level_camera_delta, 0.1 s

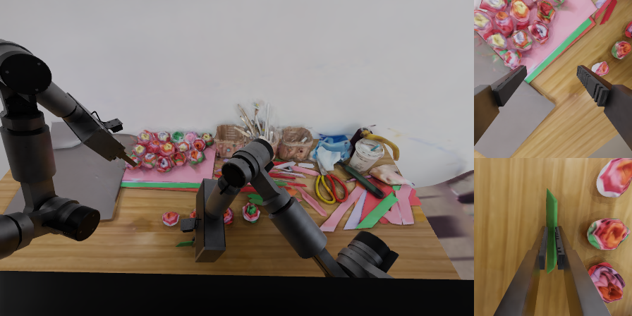R -103 595 211, -34 94 -4, -10 0 99, 9. L -292 462 389, 18 96 20, 72 1 -69, 59. Base. Head 0 50. Camera 653, 1 77 64, 100 -1 0

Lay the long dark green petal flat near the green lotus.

R501512501500499500496 L500500500500500500499 E500499
